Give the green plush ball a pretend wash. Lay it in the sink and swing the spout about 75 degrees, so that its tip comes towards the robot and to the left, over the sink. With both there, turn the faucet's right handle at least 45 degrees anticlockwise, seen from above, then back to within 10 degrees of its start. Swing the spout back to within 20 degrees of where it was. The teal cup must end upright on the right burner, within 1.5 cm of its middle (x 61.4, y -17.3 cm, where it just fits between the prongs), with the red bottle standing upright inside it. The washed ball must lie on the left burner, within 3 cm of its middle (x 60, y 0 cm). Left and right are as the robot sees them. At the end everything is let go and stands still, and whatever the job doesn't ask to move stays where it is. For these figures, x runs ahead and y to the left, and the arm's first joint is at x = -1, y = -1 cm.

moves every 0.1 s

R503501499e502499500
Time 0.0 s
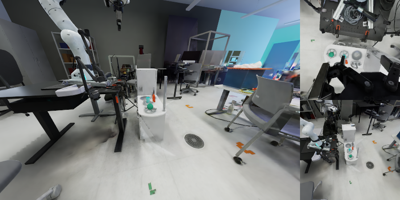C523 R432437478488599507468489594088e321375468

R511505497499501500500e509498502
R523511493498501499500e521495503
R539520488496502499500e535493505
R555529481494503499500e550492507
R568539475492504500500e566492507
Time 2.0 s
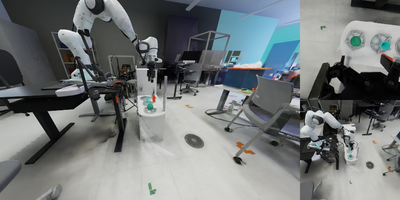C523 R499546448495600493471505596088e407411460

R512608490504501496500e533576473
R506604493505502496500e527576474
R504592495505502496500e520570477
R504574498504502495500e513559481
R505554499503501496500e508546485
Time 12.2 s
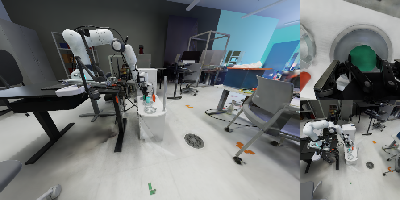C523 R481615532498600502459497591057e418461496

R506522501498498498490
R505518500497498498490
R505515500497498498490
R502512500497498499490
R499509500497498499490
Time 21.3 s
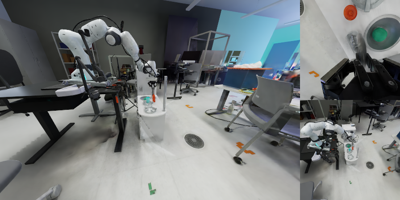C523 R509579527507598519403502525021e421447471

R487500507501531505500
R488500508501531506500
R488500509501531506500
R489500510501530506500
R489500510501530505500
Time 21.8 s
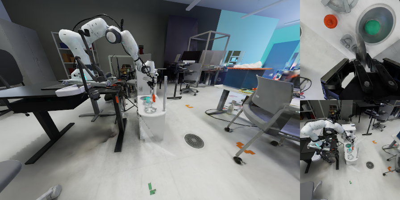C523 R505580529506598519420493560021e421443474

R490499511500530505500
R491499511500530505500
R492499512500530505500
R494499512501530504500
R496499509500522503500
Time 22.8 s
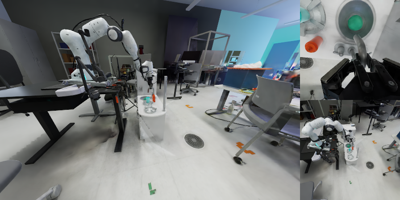C523 R500580535506598519465484592020e420440482

R500499505499515502500
R500499503499512501500
R501499502499509500500
R501499500499507500500
R501499500499505500529
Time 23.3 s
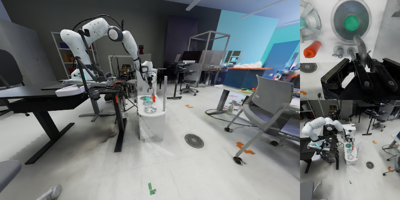C523 R500580537506598520475482595021e419440484

R501499499498504500529
R500499498498503500526
R499499498498503501517
R498498498498502501508
R499497498
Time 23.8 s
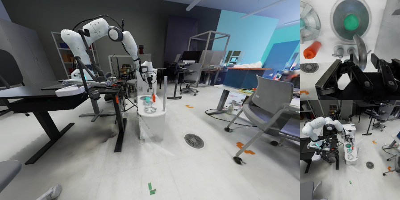C523 R500580537507598519477483596049e419440486

R499497498
R499496498
R499496498
R498497498
R497498499
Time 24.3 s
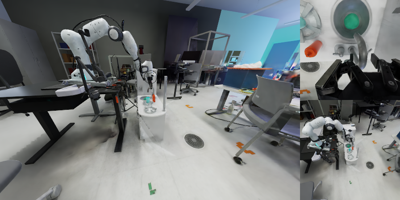C523 R501579537508598518478484596049e419439487

R496500499
R496500499
R497500499
R498500500
hold
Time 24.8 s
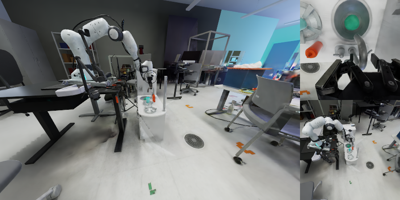C523 R500579536507598517478484596049e419438486

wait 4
R500488500
R500476500
R502461497500494499488
R503451493499489498488
R506461487499482497490
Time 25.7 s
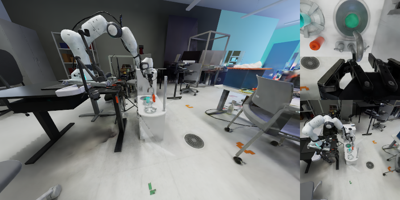C523 R502570536507598517473486595037e417432485

R508476482498476496500
R511491478497473495500
R513501478497472494500
R515505479497471494500
R517505482498471494500
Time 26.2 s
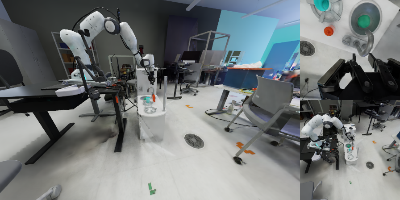C523 R505564528508599515443492582037e417428480

R520506483498471493500
R523507484498471493500
R524515486498471493500
R523522488498471493500
R520536492498471494500
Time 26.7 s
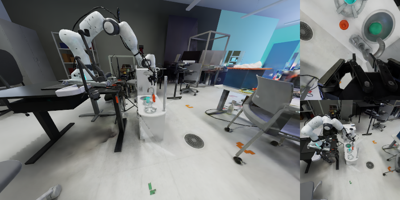C523 R509565521509599513418500557037e418432474

R518547496498472494500
R516543500499479495500
R516546502500481494500
R516548503500481494500
R517547503500482493500
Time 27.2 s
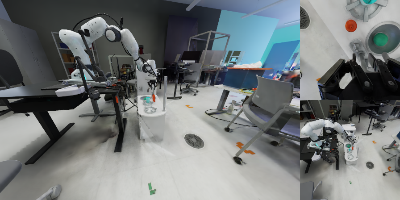C523 R509578520508599512406503535037e421442474

R517548503500482493500
R517547503500483493500
R518543504500484493500
R518535504501487493500
R517531504501489493500
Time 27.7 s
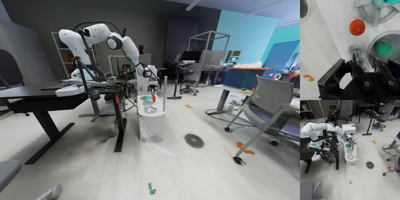C523 R510593520508599512401506515037e421456474

R516526504501491493500
R516523503500492494500
R515520503500494494500
R512518503500494494500
R508517502500493494500
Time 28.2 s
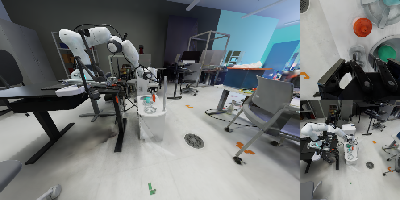C523 R510598520509599512401508507037e421461475

R508514502501494495500
R509511501501496495500
R511509501501498495500
R512508501501498495500
R511509501501498495500
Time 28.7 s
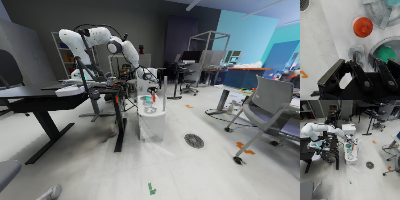C523 R510599520509599512400509504037e421463475

R511509501501498495500
R510511501501499496500
R510511502e498516507
R508507502e498512507
R506503502
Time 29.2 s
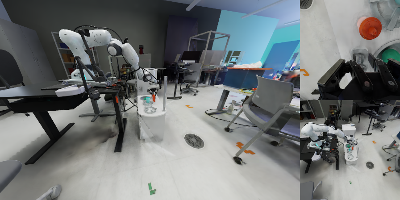C523 R512602520512598513401512502037e420467475

R504500501
R503499501
R502499500
hold
hold
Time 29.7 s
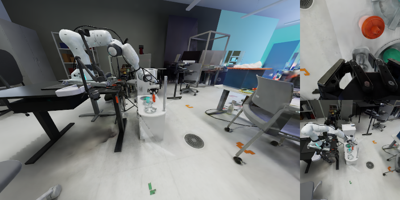C523 R513602521513598513401513503037e420468476

hold
hold
hold
R500499499500500501470
R500499499500500501470
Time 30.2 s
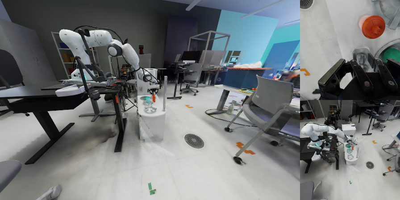C523 R514602521513598513401513503029e420468477

R500499499500500501473
R499500500500500501483
R498500500500500501493
hold
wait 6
R499500500500496500500
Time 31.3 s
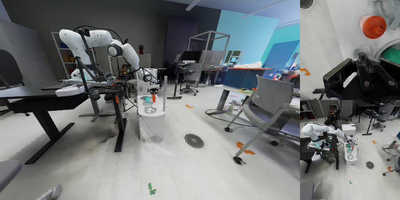C523 R514602521513598513401513503008e420468477

R500500500499493500500
R501500500498486499500
R502500500498481498500
R503500500497477498500
R504500500497475498500
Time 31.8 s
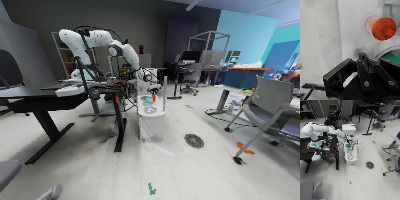C523 R515602521513598513403516483008e420469477

R504500501497474498500
R505500501496474497500
R505500501496473497500
R505500502496473497500
R504500502497473497500
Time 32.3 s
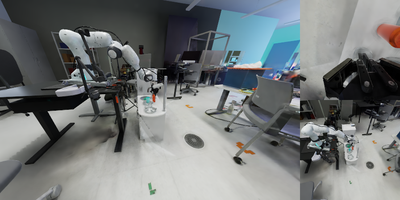C523 R517602522513598513413518454008e419472476

R504500502497474497500e498508503
R504500503497474497500e498507504
R504500503496474498500
R504500503496474498500
R503500503496475498500
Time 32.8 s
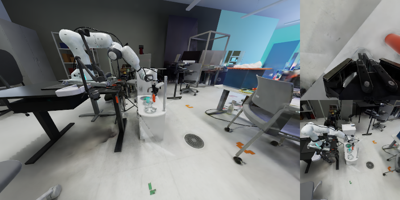C523 R518602523513598514437519425008e419474478

R503500502497480498500
R502500502497484499500
R501500501498490499500
R501500500498494500500
R501500500499497500500
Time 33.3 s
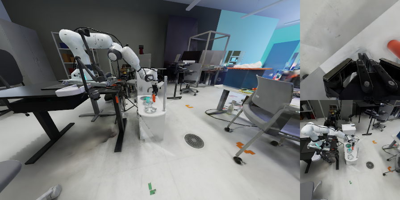C523 R519602524513598514450519416008e418475478

hold
hold
hold
R500500498500503501500
R499500498501508501500
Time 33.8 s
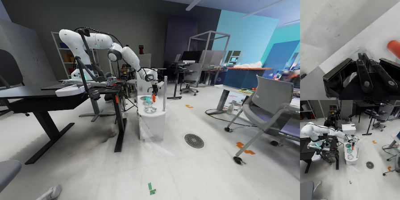C523 R519602524512598513451518415008e418476478

R498500497502515502500
R497500496503520503500
R497500495503524503500
R496500495504527503500
R495500495504529503500
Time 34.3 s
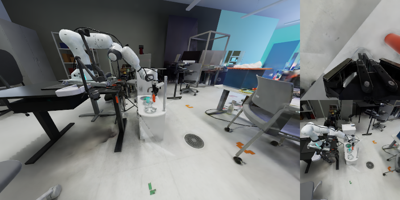C523 R518602523511599513432517429008e419475478

R495500495504529502500e504484503
R494500495505529502500e504482504
R494500496504529502500
R493500496504530502500
R493500496504530502500
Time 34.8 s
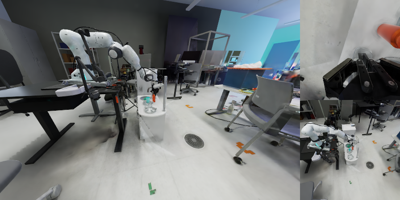C523 R517602522510599513412515456009e419472479

R493500497504530501500
R493500497504530502500
R492500498504530502500
R492500498504530502500
R493500499503526501500
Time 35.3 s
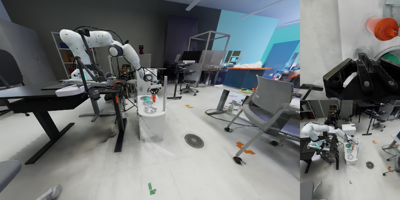C523 R515602521510599513402512487009e420469480

R493500499503523501500
R494500500502518500500
R495500500502514499500
R496500500502511499500
R496500500502509499500
